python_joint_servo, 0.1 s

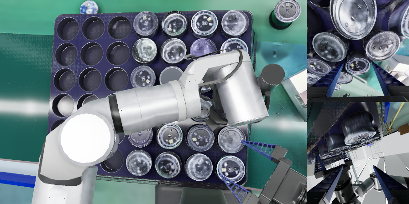R joints 37 -33 0 -135 -104 49 22, 208 -84 212, 46 83 -32, -79 55 29, 96. L joints -95 17 -82 -71 94 74 -27, 332 -89 133, -5 -4 -100, 66 -75 0, 92. Camera 299 -1 901, 7 16 -98, 0 -99 -16
right.servo_j([0.648, -0.577, 0.009, -2.360, -1.810, 0.859, 0.377])
right.gripper.move(0.096)
left.servo_j([-1.652, 0.303, -1.437, -1.239, 1.638, 1.298, -0.463])
left.gripper.move(0.092)

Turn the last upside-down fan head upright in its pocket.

left.servo_j([-1.668, 0.314, -1.427, -1.253, 1.649, 1.312, -0.470])
